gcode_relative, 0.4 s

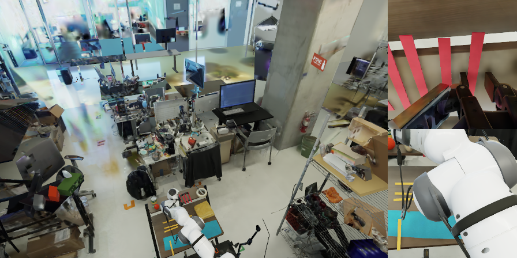R 857 139 143, 38 -1 -93, 3 100 0, 27. Camera -528 370 2040, 77 -27 -57, -33 -95 0

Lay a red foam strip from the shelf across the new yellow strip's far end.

G91 G1 X-0.1 Y-0.1 Z0.7 A-0.3 B-0.1 C0.0 S0.0
